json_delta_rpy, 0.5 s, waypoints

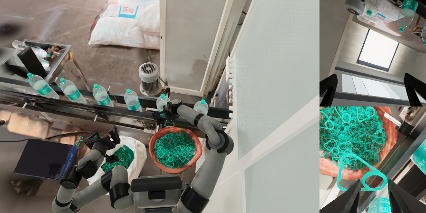R 421 -102 295, -1 0 -100, 97 25 -2, 36. L 246 212 538, 92 -6 -38, -9 93 -36, 89. Camera -118 -10 1273, 54 -3 -84, -7 -100 -1

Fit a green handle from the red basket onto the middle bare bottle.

{"right": {"position": {"x": 94.8, "y": 18.1, "z": 104.4}, "rotation": {"roll": 1.9, "pitch": -15.2, "yaw": -0.5}, "grip": 0.00}, "left": {"position": {"x": -0.1, "y": -0.1, "z": 0.2}}}
